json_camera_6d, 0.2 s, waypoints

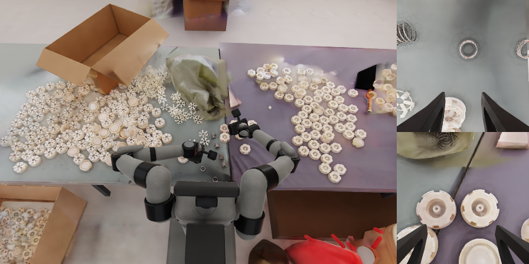R 220 -39 1378, -24 -14 96, 92 -35 18, 73. L -4 151 1241, 8 55 83, -28 82 -51, 39. Camera 1233, 0 -52 -85
{"right": {"position": [0.220, -0.039, 1.378], "rotation": [-0.314, -0.925, -0.216, 0.919, -0.353, 0.176], "gripper": 0.073}, "left": {"position": [-0.004, 0.151, 1.241], "rotation": [0.958, 0.188, -0.218, -0.276, 0.817, -0.507], "gripper": 0.039}}

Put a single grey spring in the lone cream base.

{"right": {"position": [0.268, -0.058, 1.387], "rotation": [-0.214, -0.952, -0.219, 0.961, -0.245, 0.127], "gripper": 0.074}, "left": {"position": [0.039, 0.183, 1.228], "rotation": [0.947, 0.214, -0.240, -0.310, 0.808, -0.502], "gripper": 0.039}}
